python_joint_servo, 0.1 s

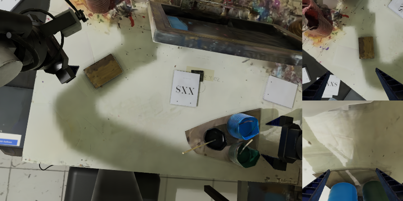R joints -11 -68 16 -74 -82 70 -9, 266 -483 30, 0 10 -99, -100 4 0, 103. L joints -38 45 -15 -106 59 92 100, 428 183 186, 27 -31 -91, -76 -65 0, 101. Camera 292 41 873, 6 -13 -99, 14 -98 14
right.servo_j([-0.186, -1.188, 0.279, -1.284, -1.430, 1.220, -0.150])
right.gripper.move(0.103)
left.servo_j([-0.656, 0.792, -0.259, -1.853, 1.027, 1.613, 1.754])
left.gripper.move(0.101)

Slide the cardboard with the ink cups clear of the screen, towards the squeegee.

right.servo_j([-0.191, -1.178, 0.285, -1.275, -1.423, 1.215, -0.154])
left.gripper.move(0.102)
